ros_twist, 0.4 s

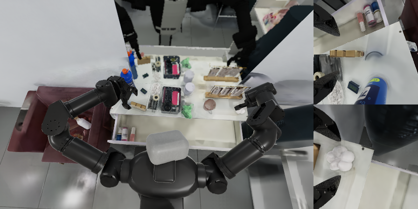R 440 -578 17, 0 0 -100, -28 96 0, 92. L 415 207 99, -7 -25 -97, 95 -30 1, 92. Camera 58 32 1018, 36 2 -93, 6 -100 0

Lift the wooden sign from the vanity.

right_twist: {linear: {x: -0.004, y: 0.014, z: 0.144}, angular: {x: -0.08, y: -0.03, z: 0.02}}
right_gripper: {position: 0.092}
left_twist: {linear: {x: 0.000, y: 0.000, z: 0.000}, angular: {x: 0.00, y: 0.00, z: 0.00}}
left_gripper: {position: 0.092}
